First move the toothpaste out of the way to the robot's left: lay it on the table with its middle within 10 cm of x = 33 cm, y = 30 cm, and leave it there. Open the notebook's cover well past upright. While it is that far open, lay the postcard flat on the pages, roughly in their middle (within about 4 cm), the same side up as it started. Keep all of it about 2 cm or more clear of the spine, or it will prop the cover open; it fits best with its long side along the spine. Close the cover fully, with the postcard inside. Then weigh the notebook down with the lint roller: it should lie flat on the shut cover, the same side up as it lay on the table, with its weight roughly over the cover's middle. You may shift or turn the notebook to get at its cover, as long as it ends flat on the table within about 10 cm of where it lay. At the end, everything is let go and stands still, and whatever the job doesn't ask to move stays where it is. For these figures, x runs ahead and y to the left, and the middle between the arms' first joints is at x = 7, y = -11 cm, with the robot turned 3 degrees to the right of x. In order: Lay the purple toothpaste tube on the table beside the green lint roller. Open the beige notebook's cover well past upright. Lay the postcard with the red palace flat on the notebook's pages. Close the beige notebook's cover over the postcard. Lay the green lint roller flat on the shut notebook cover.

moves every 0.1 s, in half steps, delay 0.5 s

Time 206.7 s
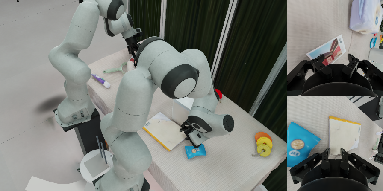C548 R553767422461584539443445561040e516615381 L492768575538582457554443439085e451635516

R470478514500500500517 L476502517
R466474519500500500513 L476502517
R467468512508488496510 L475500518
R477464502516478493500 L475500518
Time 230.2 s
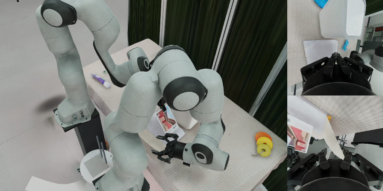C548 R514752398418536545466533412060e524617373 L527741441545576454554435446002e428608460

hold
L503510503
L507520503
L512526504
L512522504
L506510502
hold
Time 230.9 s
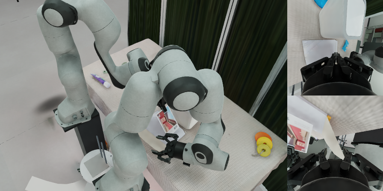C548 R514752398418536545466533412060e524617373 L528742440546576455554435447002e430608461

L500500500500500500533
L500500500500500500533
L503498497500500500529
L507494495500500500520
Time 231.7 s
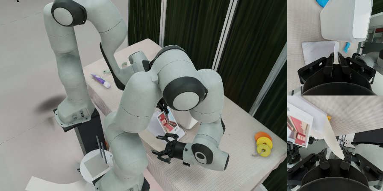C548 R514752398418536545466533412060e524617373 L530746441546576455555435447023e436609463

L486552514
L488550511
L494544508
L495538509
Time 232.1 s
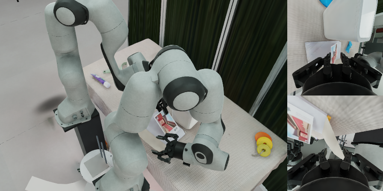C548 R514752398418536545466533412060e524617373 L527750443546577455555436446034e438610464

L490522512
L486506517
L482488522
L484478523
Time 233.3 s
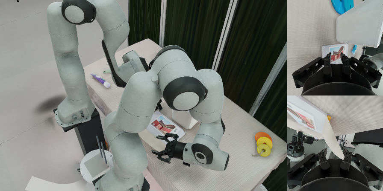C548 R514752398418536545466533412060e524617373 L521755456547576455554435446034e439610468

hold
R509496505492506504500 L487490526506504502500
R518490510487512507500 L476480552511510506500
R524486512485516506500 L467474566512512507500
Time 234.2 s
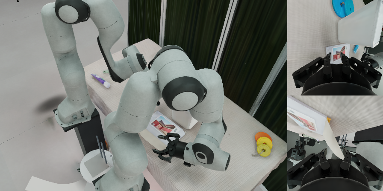C548 R517751400421537548458524413060e523617372 L517751464542580458553441439034e432608466

R508494509489508504500 L478492534506508505524
R514494511485512506500 L472492547509510508524
R518490512485516506500 L463484568512510507521
R511494506492510504500 L476488539506508505512
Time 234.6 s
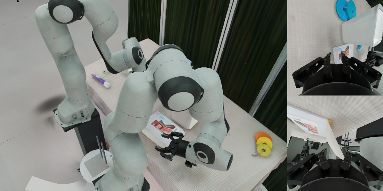C548 R519750401423539551451516415060e521615371 L513749473537584460551446433034e426607465

R508498506489510504500 L475494534508508506500
R514498509485514506500 L469498547512512507500
R518494512483516505500 L460494568512512507500
R511494506490510502500 L473494540506508505500
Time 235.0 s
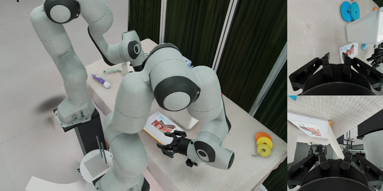C548 R523748403427541554442504419060e518614370 L506746485530588464547454425055e421606464

R506498505489508504500 L477498535506508505500
R509498505485514506500 L471498546511510506500
R515496507483516505500 L459498567514512509500
R508494506490510502500 L472498541509508505500
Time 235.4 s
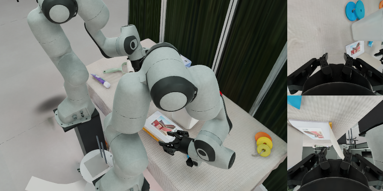C548 R525747404430543557436496424060e516613369 L501745493525592468544460419058e418606463

R505498504491510505500 L477498535506508505500
R506500505487514507500 L468500546509510505500
R507496503483516505500 L457500566512512507500
R505494504489510504500 L473500540509508505500
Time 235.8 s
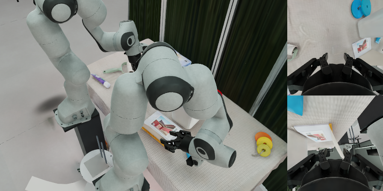C548 R528746406434547559428485432060e513612368 L493744505518595474539469413058e416606463

R503496505489508504500 L477502535506508505500
R506500505485512506500 L468506546509510505500
R507498508483516505500 L453508565512510507500
R501496506490510502500 L471506539507506503500
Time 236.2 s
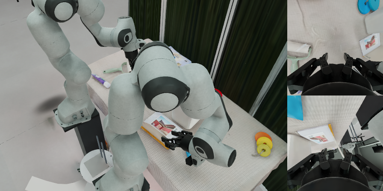C548 R529746406437549560424477439060e510611367 L488744513514597478534475410058e416606464

R501498506489510504500 L475510534506506505500
R507500508485514506500 L466514545509508505500
R507496511483514505500 L449518559511508506500
R502496507489510504500 L470512537506506502500
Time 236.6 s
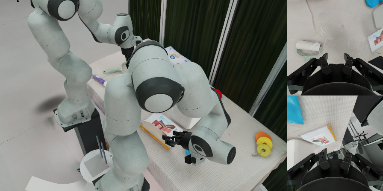C548 R530745408441554560420468450060e506609365 L479745524509598485528483406058e416606465

R502500507489510504500 L472512531505506504500
R504500508488514506500 L464518541507508503500
R503498513485514506500 L447524555509508505500
R501496511489510504500 L467518535505506504500
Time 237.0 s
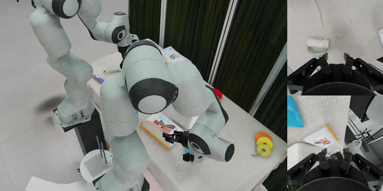C548 R531744409444557560417462459060e502608364 L473747531506599489524488404058e417606468

R504500511487510503500 L473514530505506504500
R506502512485514506500 L467516540507506503500
R506502515483514505500 L447524555509506505500
R504500511490510502500 L467518535506506502500
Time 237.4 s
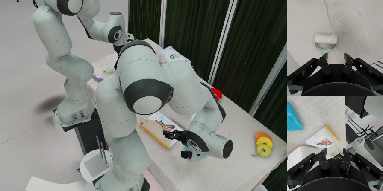C548 R532744411447560560416454472060e498607363 L464751541503600494519494402058e418607472

R510506516486514504500 L493506512
R518512522477522510500 L507498498
R524516530472522509500
R526518531474522510500
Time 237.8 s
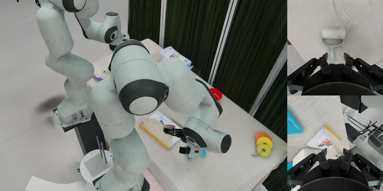C548 R533744413450565558415449484060e495607362 L456754548500600499515499401058e420607477

R527522524476524511500
R524524525476524511500
R521526525475522508500
R521526525475522508500
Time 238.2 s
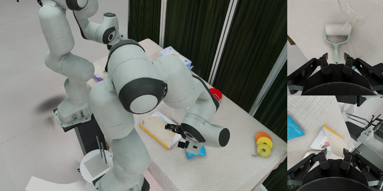C548 R536746417454570554417444503060e495607364 L455755550500600500513500401058e420608480

R519528521474524510500
R519530518474524510500
R516532515474522510500
R514534511474522510500
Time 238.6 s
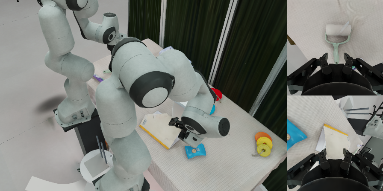C548 R541750422458577549424441528060e499608369 L455755550500600500514500401058e420608480

R511528509485512506500
R508522506
R507522501
R508528496
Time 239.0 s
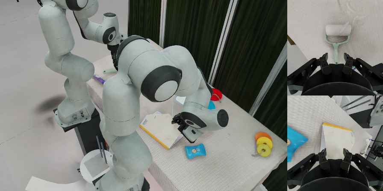C548 R544756426460582541436443552060e504609374 L455755550500600500514500401058e420608480

R511524493
R513516493
R518504491
R514500489
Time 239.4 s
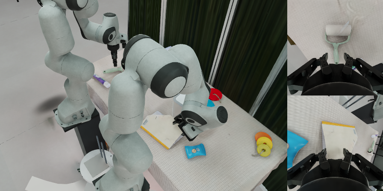C548 R545761426460584537440445559060e509612378 L455755550500600500514500401058e420608480

R510498490
R507492495
R503488497
R503484497
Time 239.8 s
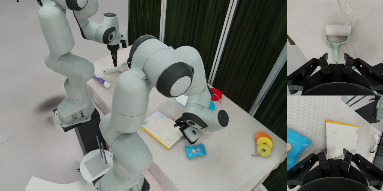C548 R547765425461584537440446559060e512613380 L455755550500600500514500401058e420608480

R504484495
R501490496
R500496497
hold
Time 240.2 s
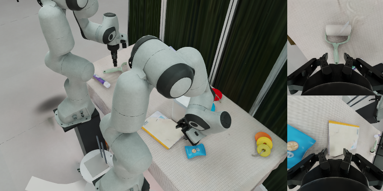C548 R549764423460584537440446559060e512613379 L455755550500600500514500401058e420608480

hold
hold
hold
hold
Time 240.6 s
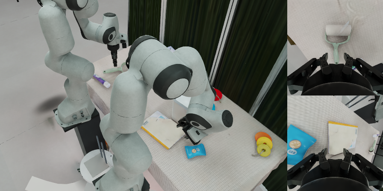C548 R550761423460584538440445559060e510612378 L455755550500600500514500401058e420608480

hold
R510476488 L500514500
R520452472 L497528500
R518450471 L499530502
R516458464 L500526503
R517468460 L500522503
R524460458 L499526502
R525456456 L500528503
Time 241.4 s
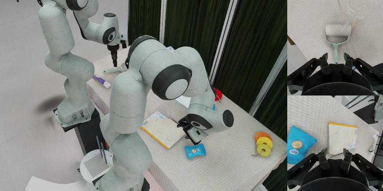C548 R551759421460584537440446559060e509611376 L455756550500600500514500401058e421608481

R523462456 L500524503
R524466458 L500520503
R514476473 L500514503
R511482480 L502512504
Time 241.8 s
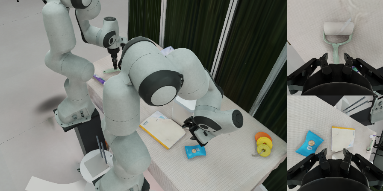C548 R556750413460584537440446559060e503609370 L455762549500600500514500401058e423609486

R510484482 L500512503
R513480477 L500514503
R510482482 L500510503
R506490489 L500508503
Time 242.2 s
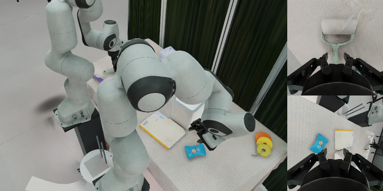C548 R561742404460584538440445559060e499608365 L454766549500600500514500401058e426611491

R506492492 L500506500
R506490489 L502508501
R506490489 L500508503
R505490491 L500508503
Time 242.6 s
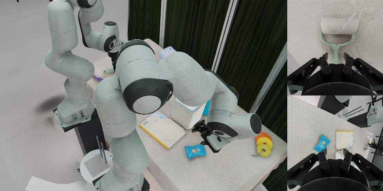C548 R563739400460584537441445559060e498607363 L455768549500600500514500401058e427612493

R503492493 L500506503
R501496496 L499504502499502502460
L499502502499502502460
L499502502500502500460
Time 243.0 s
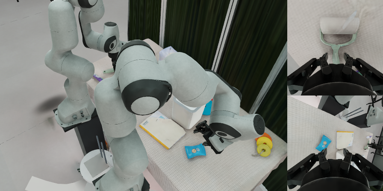C548 R565737398460584537440445559060e498607363 L455769549500600500514500401058e428613494

L500502503500500500460
L499502502500500500464
L499502502500500500473
L499502502500500500481
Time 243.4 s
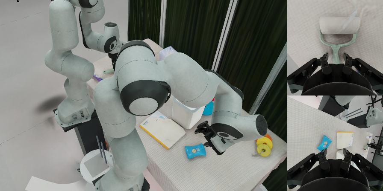C548 R565736397460584537441445559060e497607362 L455770549500600500513500401050e428613495

L499502502500500500481
L499502502500500500481
hold
hold
